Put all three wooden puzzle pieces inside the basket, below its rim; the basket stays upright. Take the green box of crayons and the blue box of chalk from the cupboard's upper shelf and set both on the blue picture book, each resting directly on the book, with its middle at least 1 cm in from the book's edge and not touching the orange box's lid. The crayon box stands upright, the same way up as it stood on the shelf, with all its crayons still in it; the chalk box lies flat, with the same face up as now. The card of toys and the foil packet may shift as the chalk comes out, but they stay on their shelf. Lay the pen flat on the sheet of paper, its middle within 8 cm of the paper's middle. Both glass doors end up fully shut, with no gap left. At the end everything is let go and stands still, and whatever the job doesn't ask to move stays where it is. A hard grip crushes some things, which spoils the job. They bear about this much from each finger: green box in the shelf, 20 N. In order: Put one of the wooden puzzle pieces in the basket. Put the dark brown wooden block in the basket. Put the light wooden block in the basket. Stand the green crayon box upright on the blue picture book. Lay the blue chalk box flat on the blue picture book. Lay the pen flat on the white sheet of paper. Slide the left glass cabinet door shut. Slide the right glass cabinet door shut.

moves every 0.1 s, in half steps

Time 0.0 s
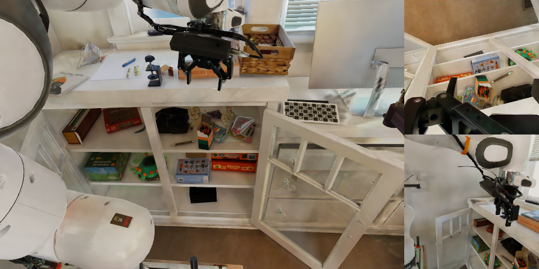C540 R496589407489599509405487529088e446511295

R491498528500502500463
R480496558501504497463
R473494585501508497466
R477492580502508496477
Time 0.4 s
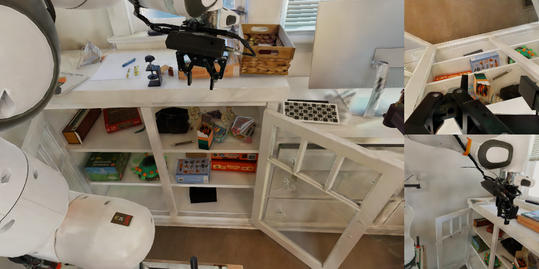C540 R493589412491599509405488529059e447511298

R480492588502508496487
R481490594503510498500
R479486603503510498500
R484488588502508499500
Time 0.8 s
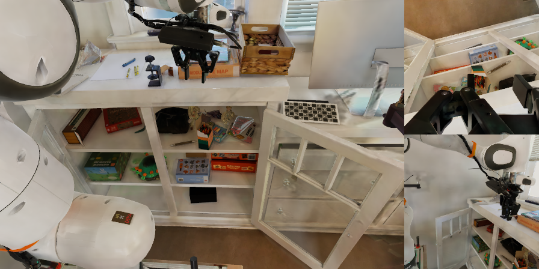C540 R489589423492599509406490532051e447511305

R483488591502508499500
R482488596503510498500
R478486605502512496500
R482488589503510498500
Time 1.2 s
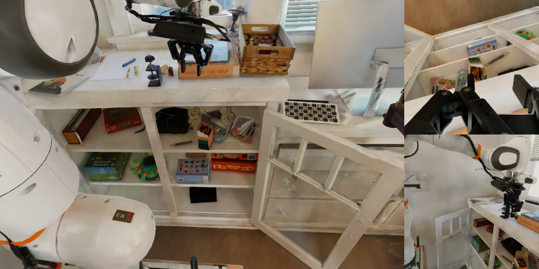C540 R486588434494599510407491535051e448512314

R480488593503508498500
R480488597503510498500
R478486605503510498500
R481486590502508499500
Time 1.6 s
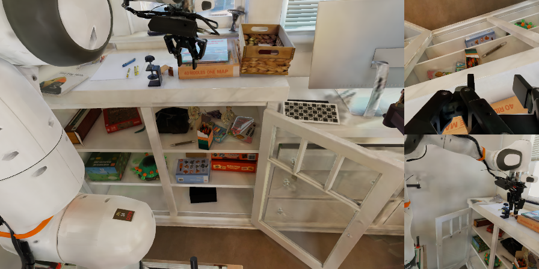C540 R482587446496599511408492538051e448513323

R480488593502508499500
R478488594502510499500
R473486601502510499500
R478488582500508500500
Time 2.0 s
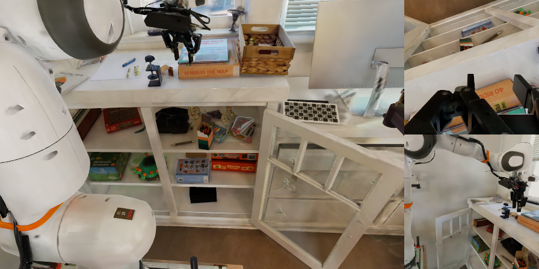C540 R479587458498599513409493541051e448516332

R476488586499508498500
R477486587499510498500
R473484597499510498500
R479486579499508498500
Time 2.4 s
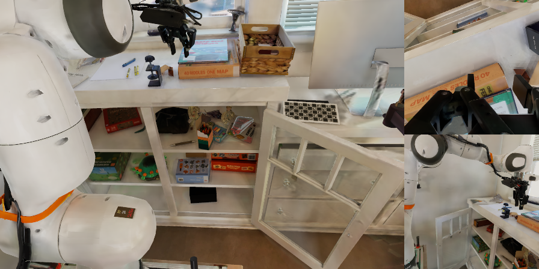C540 R474586469500599514410493544051e448520341

R478488582498508497500
R479490586498510497500
R475488596498510497500
R479488579498508497500
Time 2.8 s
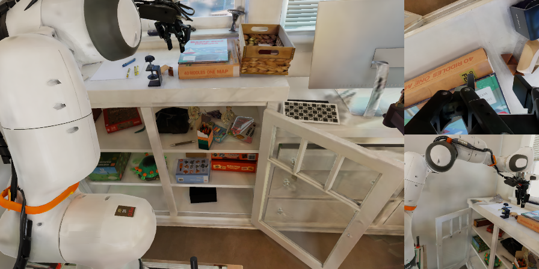C540 R471586479501599514412494547051e447525350

R468500572495508496500
R455510566494510497500
R444514563493510495500
R454510552494508494500
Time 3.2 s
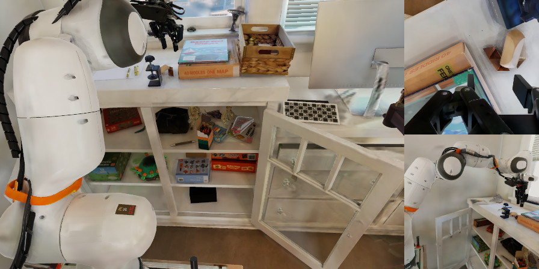C540 R462588488501599512413495550051e446534361

R459514538494506494500
R467512524495506496500
R471510514495506496500
R475506508495506496500
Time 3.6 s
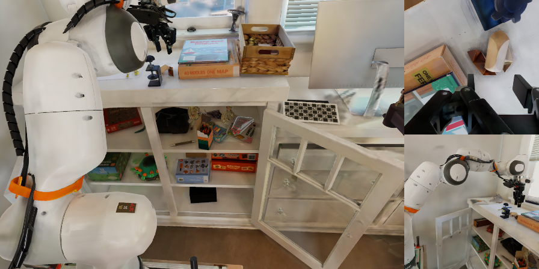C540 R457592492502600510414497551051e444539366

R478504506495506496500
R481502504495506496500
R486502504495504496500
R488500503496504498500
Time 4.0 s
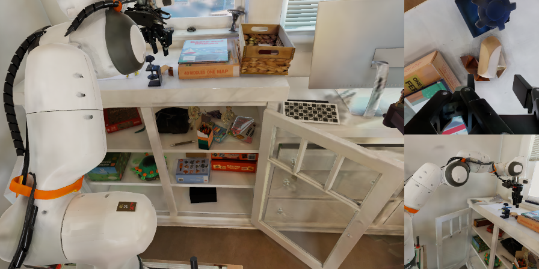C540 R452594492503600508415499552051e442541367

R489500504496504498500
R488500503496504498500
R490498503
R495496503
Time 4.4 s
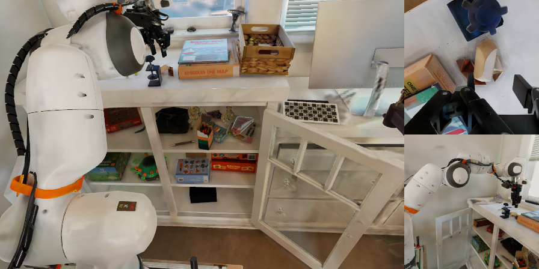C540 R450595493503600506415499553051e442542369

R499494503
R501492502
R503492501
R503492501
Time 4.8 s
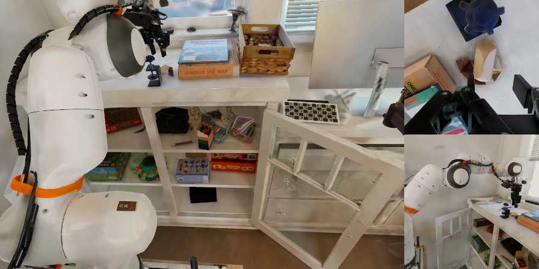C540 R450594493504600506416500554051e442543369

R501496502
hold
hold
hold
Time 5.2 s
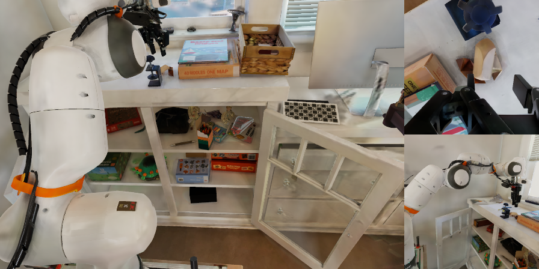C540 R450594493505600506416501554051e442544370

hold
hold
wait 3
R504528500500502500500
R509552499
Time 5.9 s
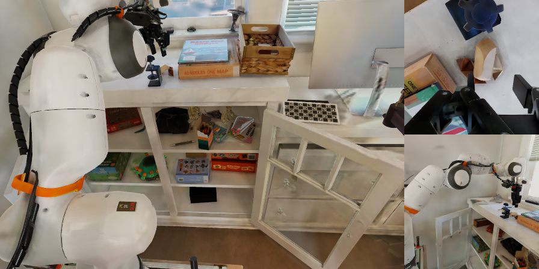C540 R451594493504600506416501554051e442544370

R512562500
R511568503
R508560502
R505552501
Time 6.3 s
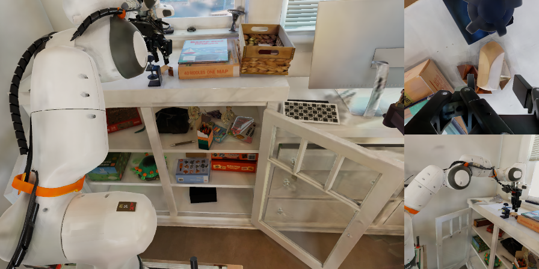C540 R452604493504600504416501555051e442544370

R503542501
R503534501
R501528502
R501526502
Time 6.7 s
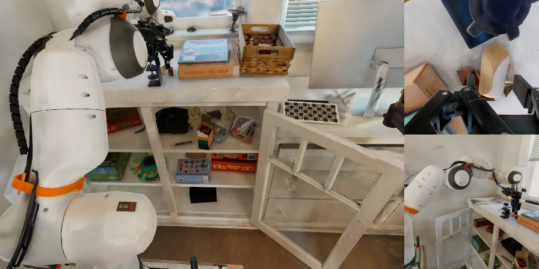C540 R452609494504600504416501555051e442544370

R501526502
R501526502
R501524502
R500518500
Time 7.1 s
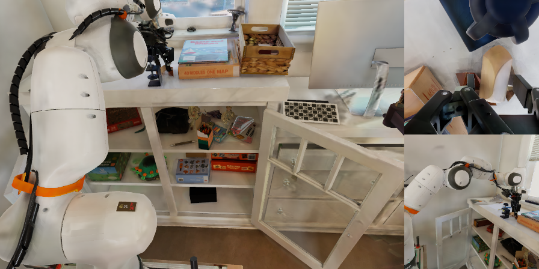C540 R452611494504600504416501555051e442544370

R500514500
R500510500
R500508500
R500508500
R500508500
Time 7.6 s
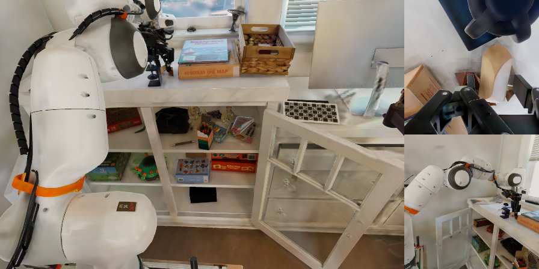C540 R452612494504600505416501555051e442544370

R500508496
R499508491
R499508491
R499508491
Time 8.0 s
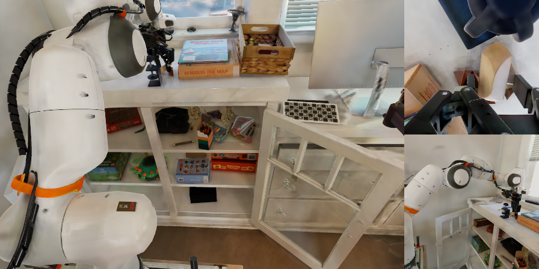C540 R453612495504600507416500555051e442543369

R499508491
R499508491
R499508491
R500508493
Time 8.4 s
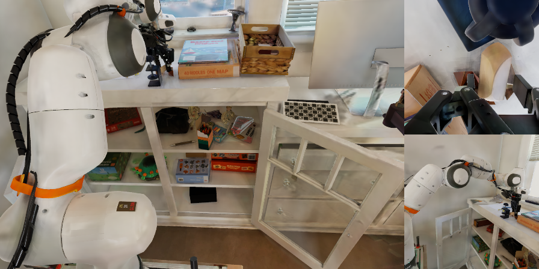C540 R452612495504600507416500555051e442543369

R500508493497502499460
R500508493497502499460
R501508495497502499460
R508512493497502499462
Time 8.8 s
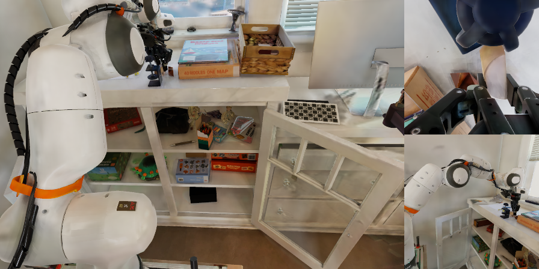C540 R451611495504600508416499555025e441542368

R510512494495502499473
R512514493495502499477
R512512493495502499477
R512512493495502499477
R512512493
R512512493
R512512493
R512512493
R512512493
R512512493
R512512493
R512512493
R510512494
R512512493
R512512493
R512512493
R512512493
R512512493
R512512493
R512512493
R512512493
R509464492497502499490
R509416492499502498490
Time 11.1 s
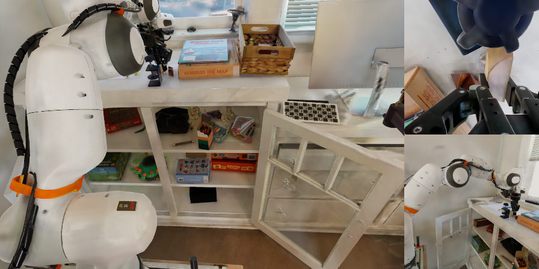C540 R451611494504600507416499555023e441542368

R520372491503500498490
R528334500510500497490
R523358503510498497490
R557376506514490492490
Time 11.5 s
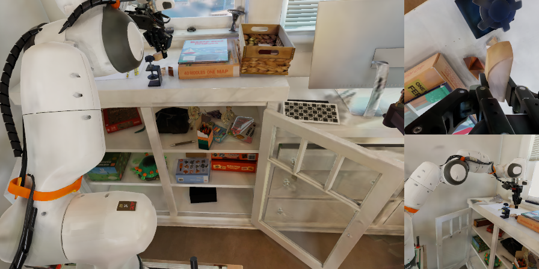C540 R455594492505599509417499556023e442539366

R592398511518482487490
R609414513520480486490
R610424515521480488490
R601432511519482489490
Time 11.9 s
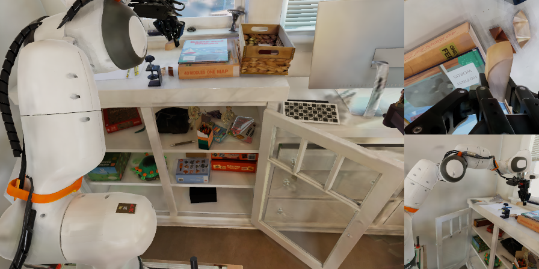C540 R470585493510598517414501550023e446535362

R570444508516484491490
R565444508516484491490
R568442509516484488490
R579438509518482487490
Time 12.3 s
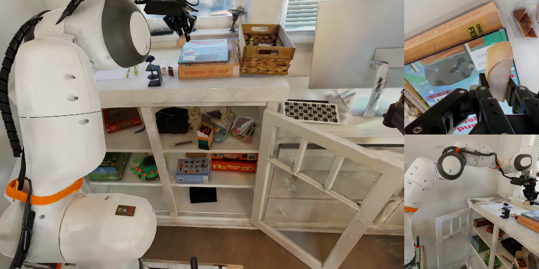C540 R481580493513596523411502545023e448533360

R567444507517484490490
R573444506517484490490
R577444509517484490490
R586442508518482487490
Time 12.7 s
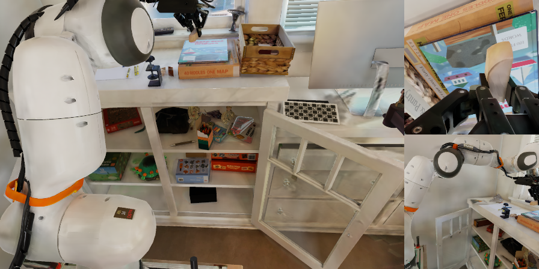C540 R491577493516594529409503541023e451531357

R570448508517486490490
R571450510516486491490
R573452511517486493490
R583450512518484492490
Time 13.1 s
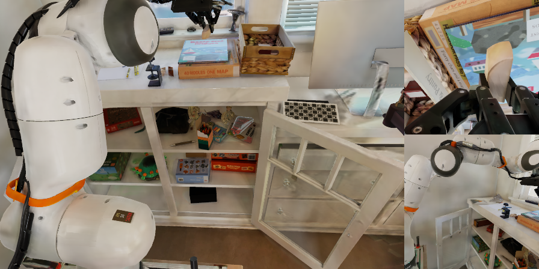C540 R505574493520592535407506536023e454530355

R567454512518486494490
R570456513516486495490
R573456513518486494490
R583454516519484493490
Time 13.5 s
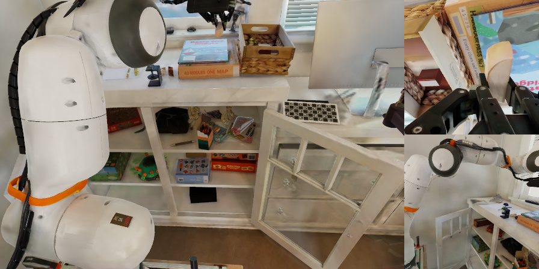C540 R516572492521589540406508532023e457530354

R568458518518486494490
R573462518517486493490
R576464523517486493490
R585466527518484492490
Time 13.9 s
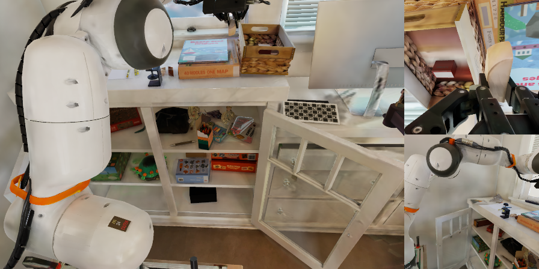C540 R526571491522587545405509529023e460530354

R571468530518486494490
R576468532519486493490
R583464535518486492490
R594462538520484491490
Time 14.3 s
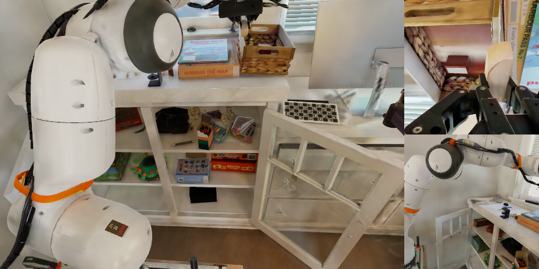C540 R539571490522584550404510525023e465532354

R579460537518486492490
R583468540520486491490
R587474542522486490490
R595480544522484490490
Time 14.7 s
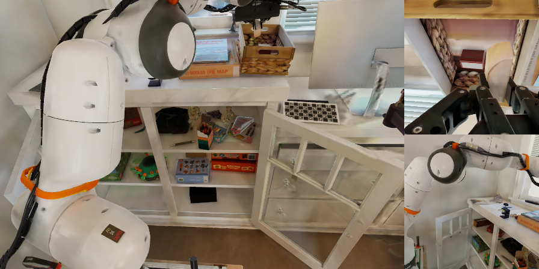C540 R550573491522581555403512521023e470535355

R577478541518486492490
R560500544513490495490
R543520547510492497490
R534538550507494500490
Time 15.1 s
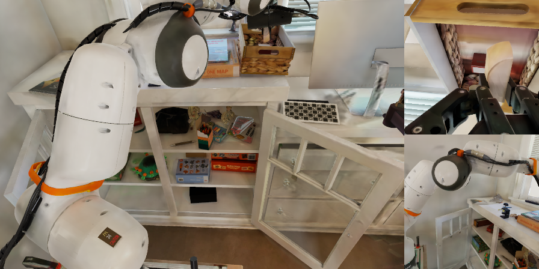C540 R558578491521580556403513519023e474540358

R528524548509494499490
R529528546507494500490
R526532545507494500490
R525538543507494500490
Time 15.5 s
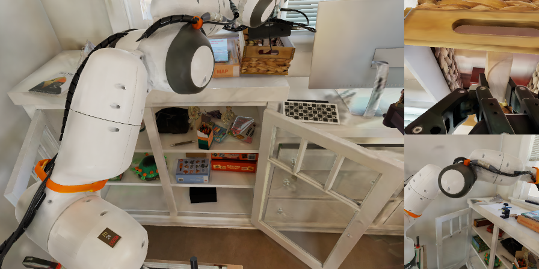C540 R559591494520582553402511519023e477546361

R521528541507494500490
R522522542509494499490
R523512544512494497490
R523504544512494497490
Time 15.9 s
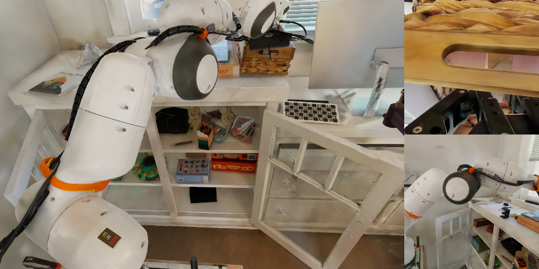C540 R560601496518584551402510518023e479551364

R522498542512494497490
R521492541512494497490
R522486538514496496490
R521482536514496496490
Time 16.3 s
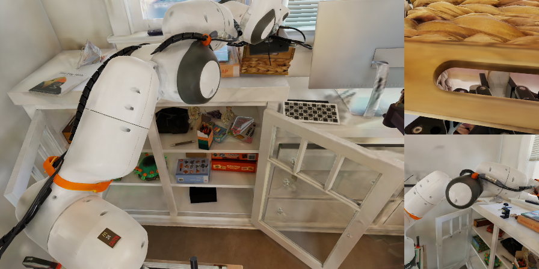C540 R561605498518584551402510518023e480554366

R520482535512496497490
R517480534512494497490
R517482534512494497490
R516480532512494497490
